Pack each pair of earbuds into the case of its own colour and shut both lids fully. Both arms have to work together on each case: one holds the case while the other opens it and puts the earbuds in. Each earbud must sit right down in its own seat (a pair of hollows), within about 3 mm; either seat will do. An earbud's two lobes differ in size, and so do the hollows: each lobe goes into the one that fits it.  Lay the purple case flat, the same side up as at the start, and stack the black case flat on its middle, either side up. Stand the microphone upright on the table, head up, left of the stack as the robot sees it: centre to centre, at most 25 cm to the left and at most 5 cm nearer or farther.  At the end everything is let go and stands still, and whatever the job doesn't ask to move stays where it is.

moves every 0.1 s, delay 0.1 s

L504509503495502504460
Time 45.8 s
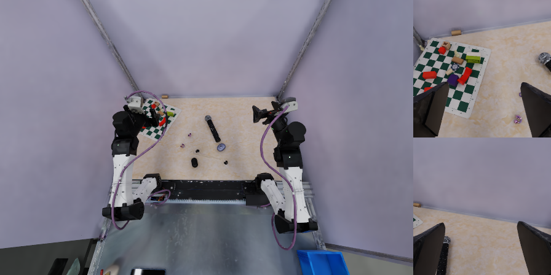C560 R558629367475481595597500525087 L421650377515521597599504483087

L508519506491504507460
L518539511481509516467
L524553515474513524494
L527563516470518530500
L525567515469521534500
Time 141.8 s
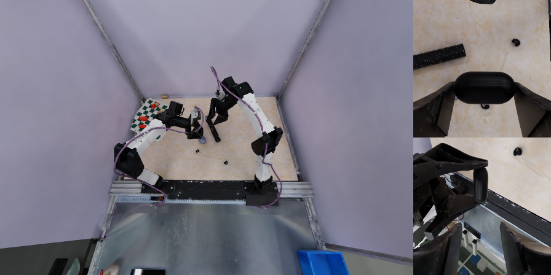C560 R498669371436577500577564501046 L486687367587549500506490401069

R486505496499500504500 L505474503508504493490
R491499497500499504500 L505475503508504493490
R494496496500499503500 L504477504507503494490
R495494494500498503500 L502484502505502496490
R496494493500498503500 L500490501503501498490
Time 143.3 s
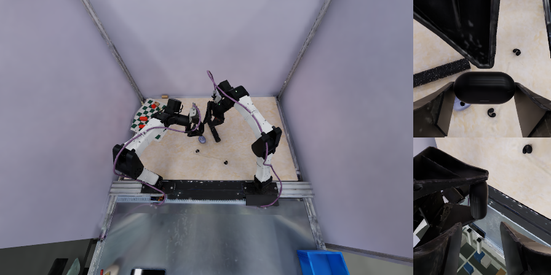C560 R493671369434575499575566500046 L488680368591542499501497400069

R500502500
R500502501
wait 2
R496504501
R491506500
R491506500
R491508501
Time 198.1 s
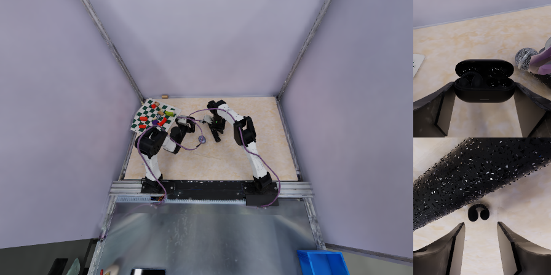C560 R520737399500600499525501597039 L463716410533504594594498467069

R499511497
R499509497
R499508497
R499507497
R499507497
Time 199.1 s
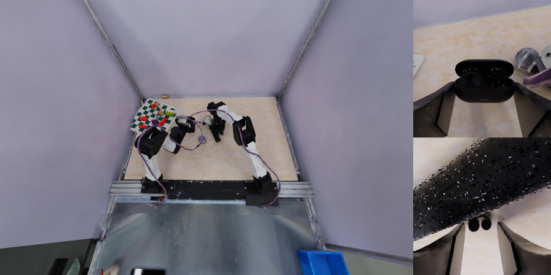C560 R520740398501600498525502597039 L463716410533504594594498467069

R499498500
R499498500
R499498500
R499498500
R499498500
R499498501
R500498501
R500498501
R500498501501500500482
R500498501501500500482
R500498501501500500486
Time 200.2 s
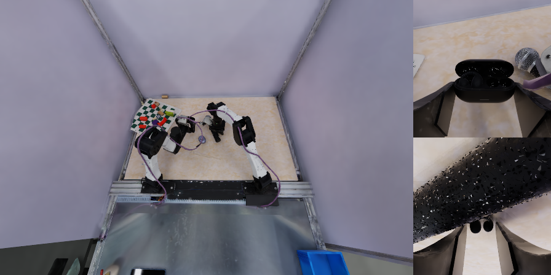C560 R520740398501600497524502597030 L463716410533504594594498467069

R500498501
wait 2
R500490501501500500506
R500481500
R502460498
R502440496
R506424490501502500500 L510500492500503501490
R510416482501503500500 L520500484499506501490
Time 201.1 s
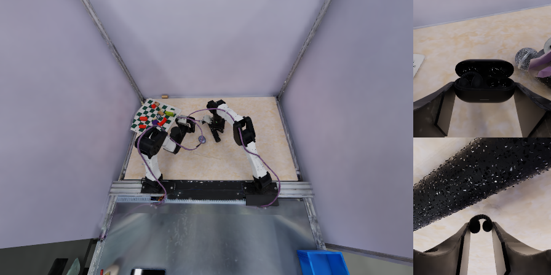C560 R519734398500600498524502597026 L463716410533504594594498467069

R513423472500513499500 L542500467499512501490
R513435466500523498500 L559498453500518501490
R511453463500537498500 L569496444500521501490
R507466464501547498500 L571496441501522501490
R506474465502554498500 L569495442501521501490
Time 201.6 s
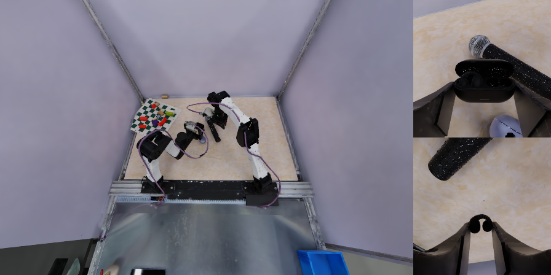C560 R520712391499600500542500591026 L483717394552506585586498448069

R505478466503557498500 L569497443501521501490
R504479468504559499500 L567498444501520502490
R502479471506559499500 L566499446501520502490
R500480473507560500500 L555498459502516502490
R499481476508560500500 L545498470502512501490
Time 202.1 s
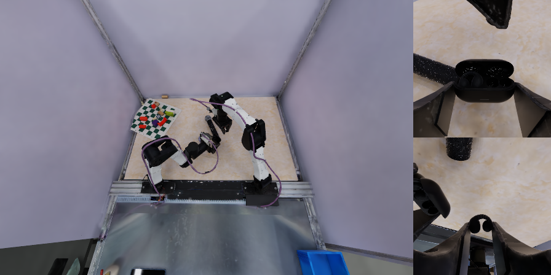C560 R522706377503600499587498550026 L510716368576506565565498424069

R499484476508560501500 L525504486501506502490
R499485477509560501500 L512509497500502503490
R499486477509560501500 L504509503500500504490
R499487478510560501500 L503506505501499503490
R499489480510560502500 L503505505
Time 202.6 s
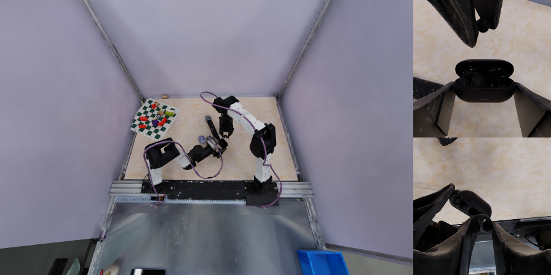C560 R521702365504600502599496486026 L518715361581506558558498419069

R500491481509559502500 L504504505
R501500488508551502500 L503503504
R501508494507542501500 L501503503
R502514502506529500500
R502516507505519499500
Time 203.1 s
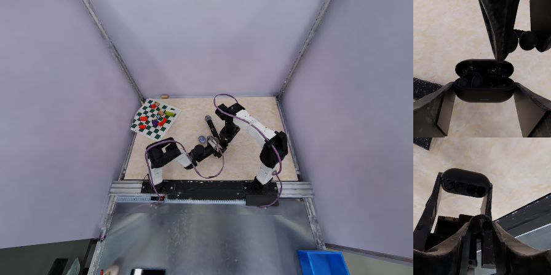C560 R521701356505600505576499435026 L519716362581507559559501419069

R502509509505511499500
R502503509505507499500
R503499507505505499500
R504498506504504498500
R505499504503503498500
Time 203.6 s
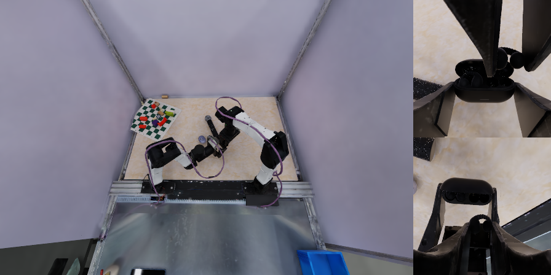C560 R520705357505600506569501428026 L519716363581507559559501419069

R506498503503502498500
R505498503502502498500
R504498502
R503499501
hold
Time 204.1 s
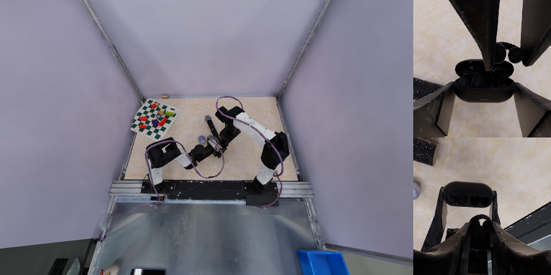C560 R521704358507599509567502426026 L519716363581507559559501419069

hold
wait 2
R499506501501501500500
R498512501501502501500
R499512500
R499514501501502501500
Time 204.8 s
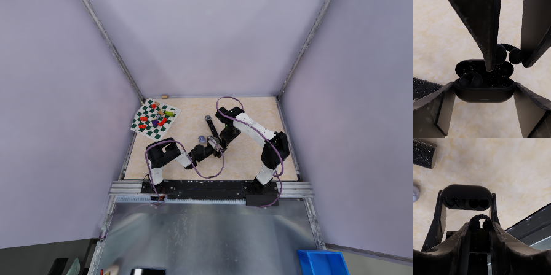C560 R522706358508599508567501425026 L519716363581507559559501419069

R498511502501502501500
R498512502
R499511502
R499511502501502500500
R499512502
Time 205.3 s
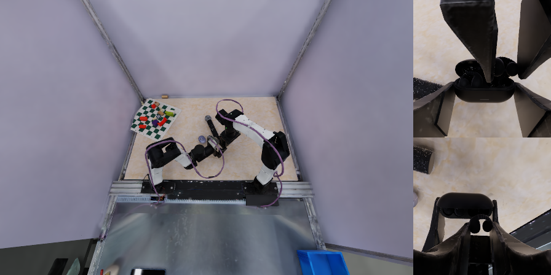C560 R522710358507599509565502424026 L519716363581507559559501419069

R499512502
R500510502
R500507501
R500505501
R500505500
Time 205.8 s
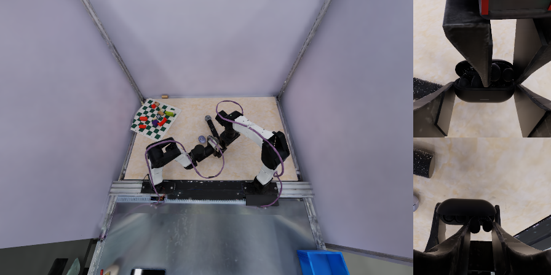C560 R521712358507599510564503423026 L519716363581507559559501419069

R501505499
R501505499
R501504499
R500502500
hold
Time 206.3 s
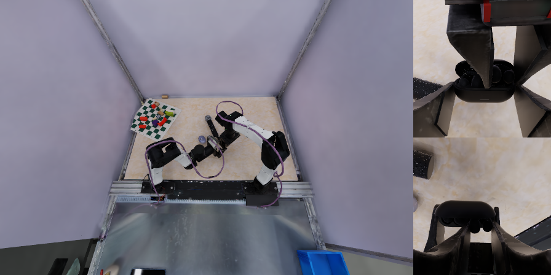C560 R522713358507599510564503423026 L519716363581507559559501419069

hold
R500501500499500500514
R500501500500500500508
R500501500499500500505
hold
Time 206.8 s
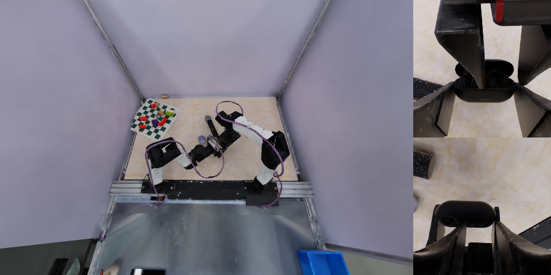C560 R521713358507599510564503423035 L519716363581507559559501419069

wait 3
R499495499
R498489498
R500484503497500503489
R501480508494501506489
R506486515487503512492
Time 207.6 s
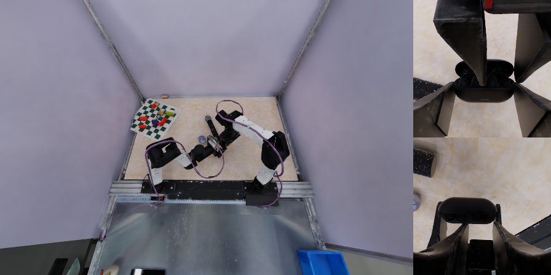C560 R521710359506599510564504423027 L519716363581507559559501419069

R512494520482503516500
R516502519480501518500
R515504514481498519500
R509501508485496518500
R502502502490495516500
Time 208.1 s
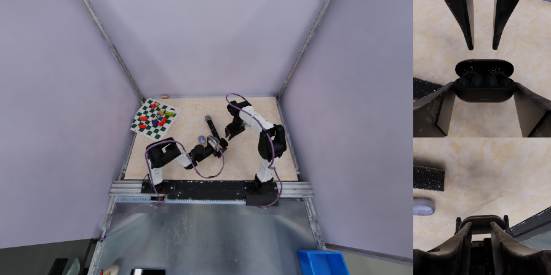C560 R528711369491599492557499418023 L519716363581507559559501419069

R497503499493495513500
R495505496495496511500
R496507497495497509500
R498508498496498508500
R497508498496499506500
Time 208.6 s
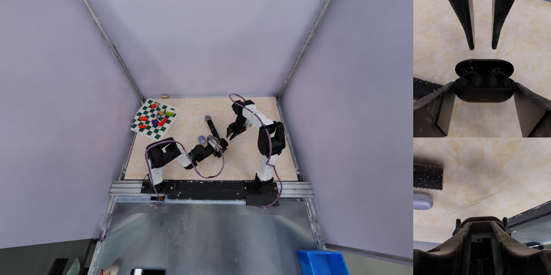C560 R529714370481597485559499420023 L519716363581507559559501419069

R496508497497499506500
R495509496497499505500
R496508496497499505500
R496506498498499504500
R497503498498499504500
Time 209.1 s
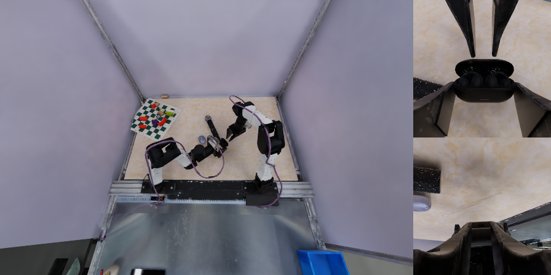C560 R529716369478596483560499420023 L519716363581507559559501419069

R498502498499500504500
R498501497498499504500
R498501497498500503500
R498499499499500503500
hold
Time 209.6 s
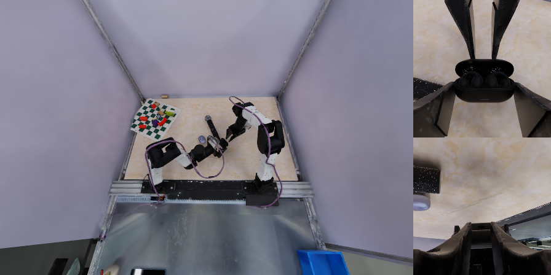C560 R528717369476595482560500420023 L519716363581507559559501419069

hold
hold
hold
hold
hold
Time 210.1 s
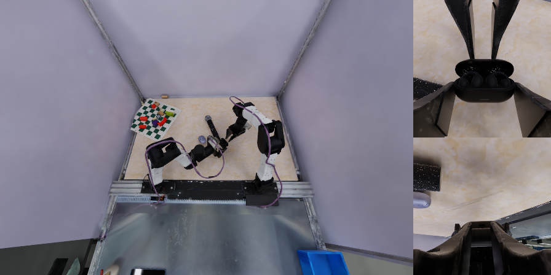C560 R528717369475595482560501420023 L519716363581507559559501419069

R497499497501500498500
R494498494501500497500
R492496492506500491500
R491493493511500485500
R491489494516500480500
R494482498520501478500
R494481497519502480500
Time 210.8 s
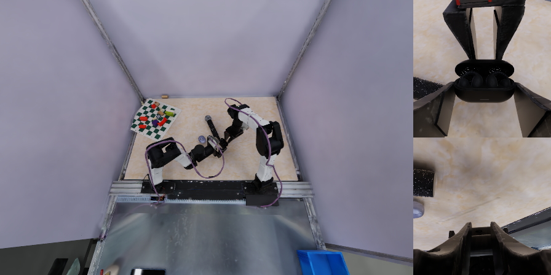C560 R526719366488598487562497421023 L519716363580507559559501419069

R495484496518503482500
R498487498514503486500
R501489499511504490500
R499489498509503493500
R498489497507502495500
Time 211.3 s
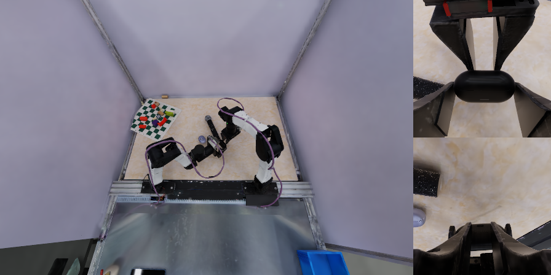C560 R523717366506600501561497421023 L519716363580507559559501420069

R499489497506501497500
R498488496505501499500
R498488496504501500500
R498488496504500500500
R498489497503500500500
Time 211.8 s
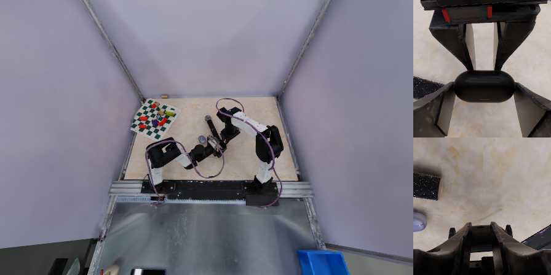C560 R523716366510599505560498420023 L519716363580507559559501420069

R499492497
R499497497
R499499498
R499500498
hold
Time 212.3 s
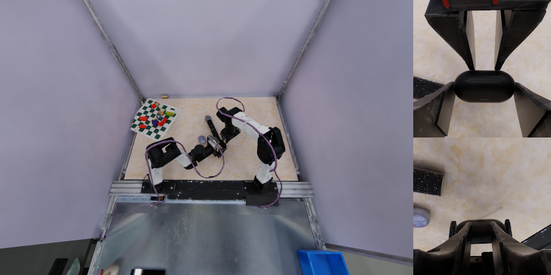C560 R523714365511599508559500419023 L519716363580507559559501419069

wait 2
R502496501
R505492504
R509481507500496501500
R513472511501492502500
R519478516503478502500 L498500502499500502490
R526486519505467503500 L496502503498499505490
R531499520508455502500 L489504507496499512490
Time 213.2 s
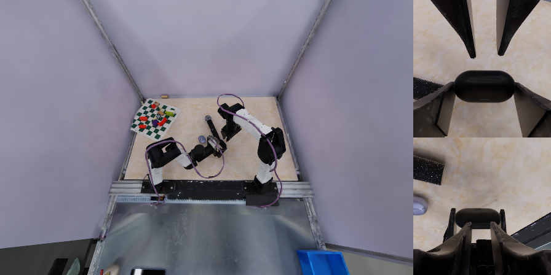C560 R525708365507600506568500426023 L519716363580507559559501419069

R531506522511447502500 L484504510494499517490
R530512524514443501500 L479502512493499522490
R528513529517440500500 L478504512492500524490
R527513532520440498500 L475514508489501528490
R527512534522441497500 L472524505486502531490
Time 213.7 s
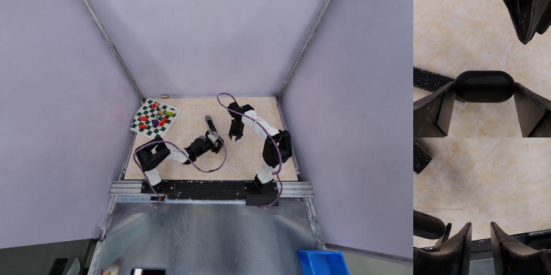C560 R536710366498599512597505477023 L514713369576520562562506422069

R522509533522450496500 L469528504483502533490
R518505533520460497500 L467526503482503533490
R511502530517474498500 L464523502481503532490
R508500526513485499500 L462522500479504531490
R506500522510493500500 L459521499477504531490
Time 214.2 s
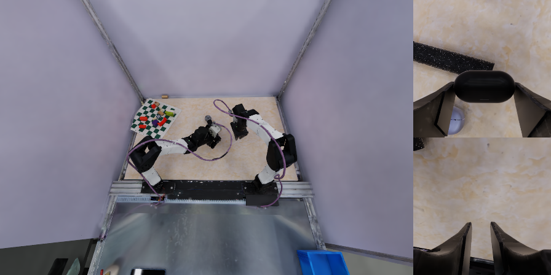C560 R542714370490597523596503529023 L506716376564551558561513421069

R506499520508498500500 L458522498475505531490
R506499518508500500500 L456527496472505531490
R506499517507501501500 L454534493469506532490
R505499516507501501500 L451535489466506531490
R502499512505501501500 L452530487465506529490
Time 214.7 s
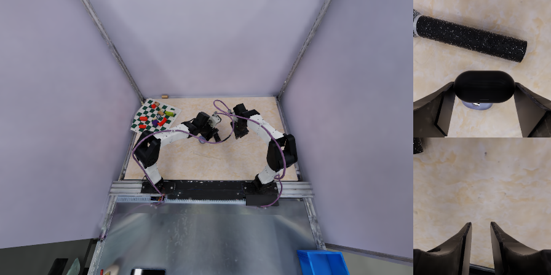C560 R543714373489596526594501534023 L496717386546576545557513419069

R500498508504501500500 L457524482468506524490
R499499504 L463519477472506519490
L471516471478505514490
L480511470483505510490
L486508474487504507490
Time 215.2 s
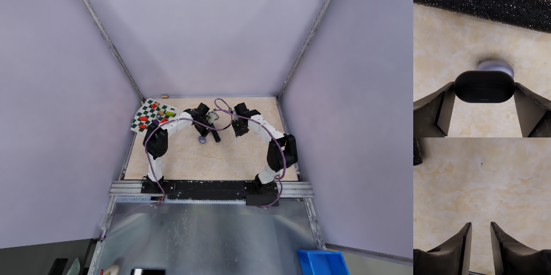C560 R543713376488595530594501534023 L486722388530592524554505416069

L490506478490504505490
L492506482491503504490
R500500498 L492506483492503504490
R499500498 L493506484492502504490
L494504487494502503490
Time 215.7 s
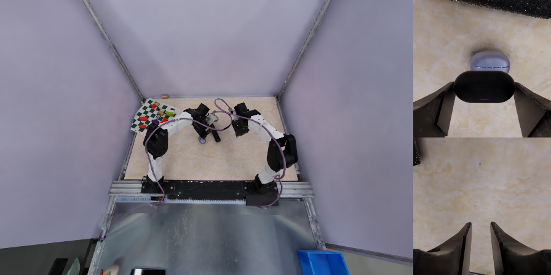C560 R543713376489595531594500533023 L485723385528594519552502415069

L496503491496501502490
L497501495
L499500498
hold
hold
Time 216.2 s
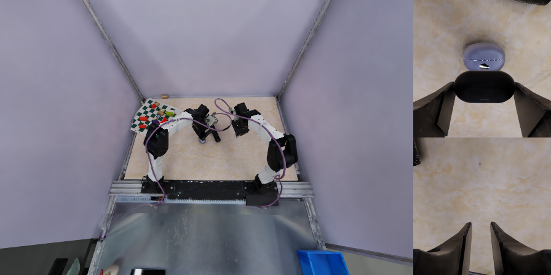C560 R544713376490595530595500533023 L483723383525596514551499414069

hold
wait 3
L501504500
L501509500
L501515500
L500520500
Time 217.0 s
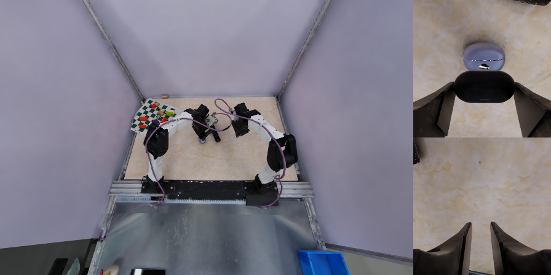C560 R544713375490595530595500533023 L483724383526596514551499414069

L500521500
L501518501
L502517502
L501516501
L501517500
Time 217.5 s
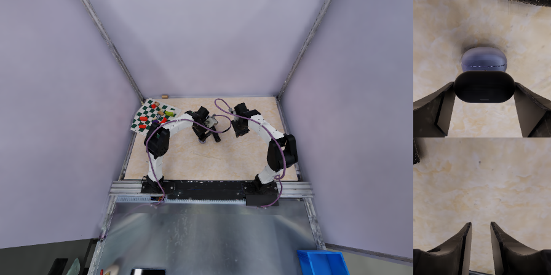C560 R544713375490595530595500533023 L483728383526596514551499414069

L500516499
L500515500
L500514500
L500512500
L500510499
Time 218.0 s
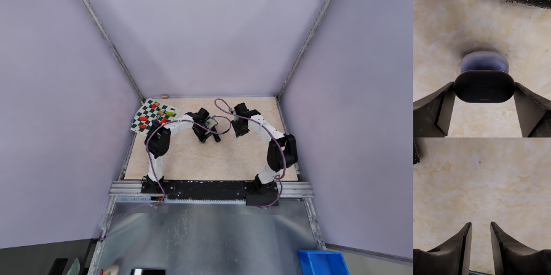C560 R544713375490595530595500533023 L483731383526595515551499414069

L500509499
L499508499
L499508498
L500505499
hold
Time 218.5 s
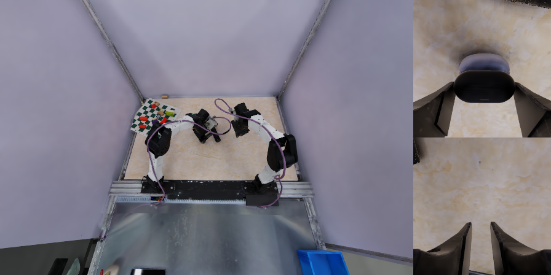C560 R544713375490595530595500533023 L483733382526596514551499414069

hold
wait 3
L500501500500500500520
L500502500500500500520
L500502500500500500519
hold
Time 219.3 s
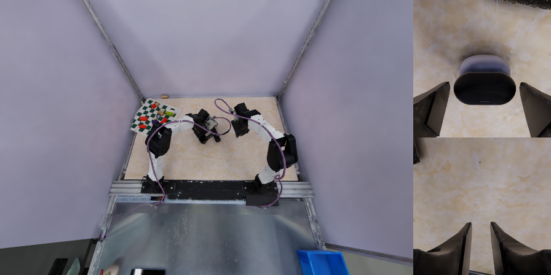C560 R544713375490595530595500533023 L483734383526596514551499414087

L500496500
L500495500
L500495500
L500491500
L500487500
L499475500
L499462501
R491499507501499501540 L484452504501493499500
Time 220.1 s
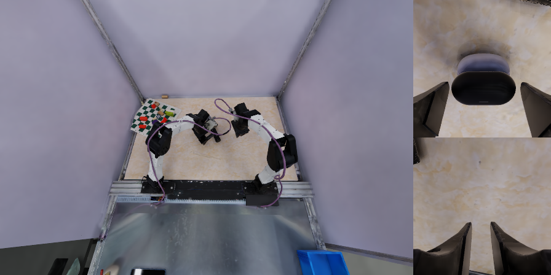C560 R544713375490595530595500533023 L483732382525596513551498414087

R482498514501499501540 L468446505502486499500
R460499528502499501535 L440449506502475500500
R444505539501500500508 L419452509502466500500
R433514544500501499505 L406461508501461500500
R432519546500502499500 L402470504499459501500
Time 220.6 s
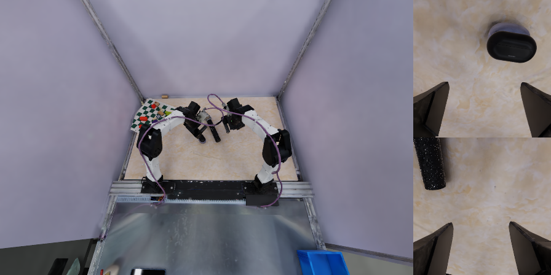C560 R530710385486593535593501537068 L468718386523595521568499427087

R436521545500504499500 L405474502499459501500
R439522545501504499500 L408475502499460501500
R446524540500504498500 L408474501500460501500
R451527534500504498500 L408474501500460501500
R464530525498504497500 L410472501501460501500
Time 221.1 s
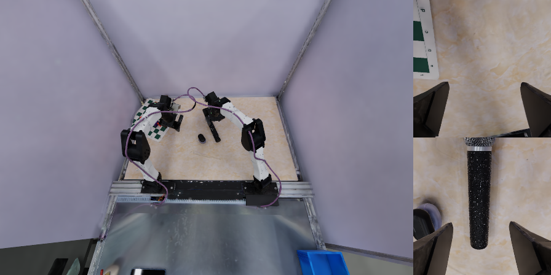C560 R501714405482590540593502538068 L432710391510595529595499470087

R474532518498504496500 L412468503502461501500
R489531509497503496500 L429470504503468501500
R498530503496503496500 L445476502502474501500
R505524499496502496500 L470488498499485501500
R505519499497502496500 L487497496497492500500
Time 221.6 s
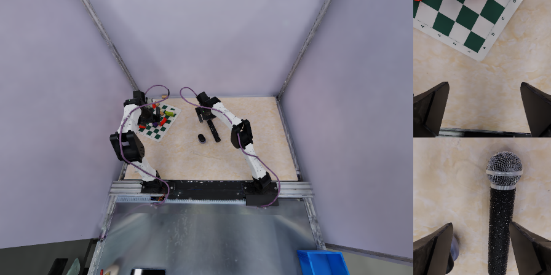C560 R491720412482590541593502537068 L403701394497594534599499511087

R505517500498502496500 L494499496497496501500
R505518500498502496500 L495498497499496501500
R505517500498502497500 L495496499500497501500
R505517500497502497500 L495496499500497501500
R504517499497501497500 L496496499
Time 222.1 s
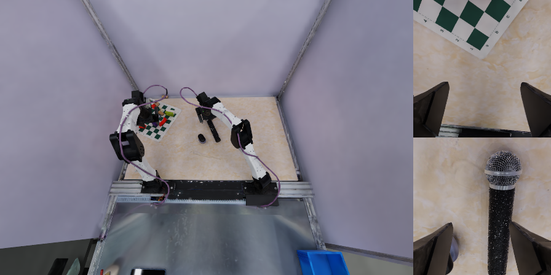C560 R491720412483590541593501536068 L402702393497595532599499514087

R504515499498501497500 L496497500
R503508500 L496498500
R502499500 L498499500
R501497500
R501497500
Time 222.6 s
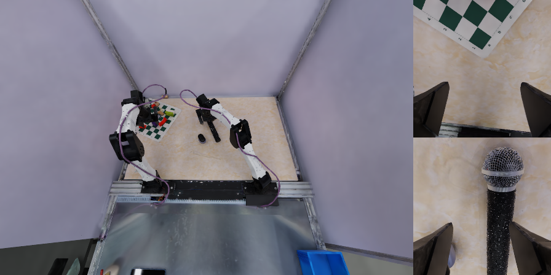C560 R492725412486591539594499535068 L401701393495595532599500517087

R501497500
R501497499
R501498499
R500498499
R500495501
R499493502
R499493502
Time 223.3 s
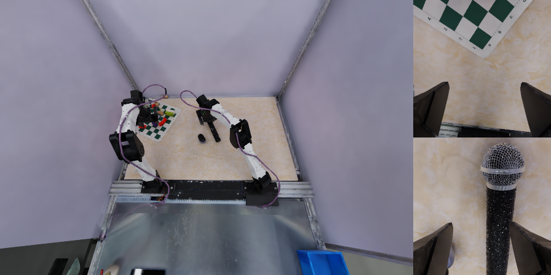C560 R493726411487592538594499535068 L401701393495595532599500517087

R504496504500500501500
R510499506498500501500
R515505507497500500500
R518510508496500500500
R518513508496499500500
R512517505496498500500
R506521500496497500500
R501522498496497500500
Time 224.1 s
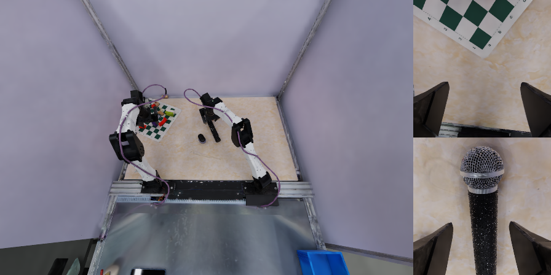C560 R498727414488592537594499533068 L401701393495595532599500517087

R499522499497497500500
R498518501
R499521501
R499523500
R499521500
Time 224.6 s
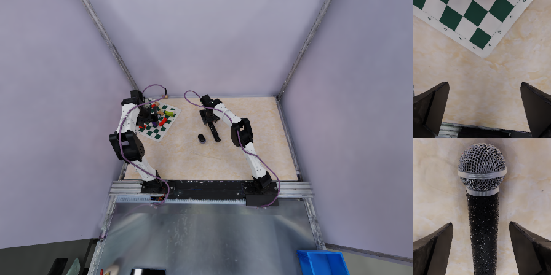C560 R498731413488593535594499534068 L401701393495595532599500517087

R499516501
R499515501
R499514500
R499513500
R500512500
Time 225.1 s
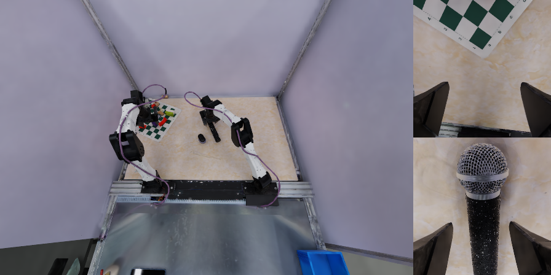C560 R498732413488593535594499534068 L401701393495595532599500517087

R500513500
R500512500
R501512499
R502511499
R502507499
R501502500
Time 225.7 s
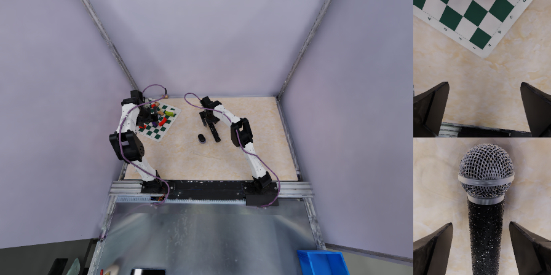C560 R498735413487593534593500536068 L401701393495595532599500517087

hold
R500498500
R500498500
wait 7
R500498500500501500460
R500498500500500500460
R500498500500500500460
